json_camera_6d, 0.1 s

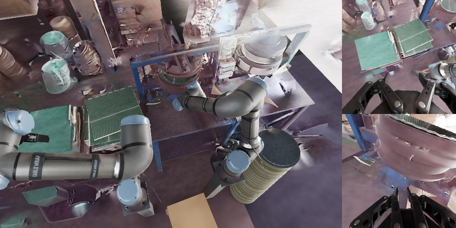R 132 -118 1481, -28 -18 94, 78 -62 11, 28. L -575 112 815, 2 24 97, 100 3 -3, 88. Camera 1261, 0 -53 -85
{"right": {"position": [0.132, -0.118, 1.481], "rotation": [-0.560, -0.765, -0.318, 0.779, -0.617, 0.113], "gripper": 0.028}, "left": {"position": [-0.575, 0.112, 0.815], "rotation": [0.036, -0.970, 0.239, 0.999, 0.031, -0.028], "gripper": 0.088}}

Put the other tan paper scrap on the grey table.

{"right": {"position": [0.196, -0.132, 1.548], "rotation": [-0.321, -0.894, -0.313, 0.888, -0.399, 0.230], "gripper": 0.028}, "left": {"position": [-0.575, 0.112, 0.815], "rotation": [0.035, -0.971, 0.238, 0.999, 0.030, -0.026], "gripper": 0.087}}
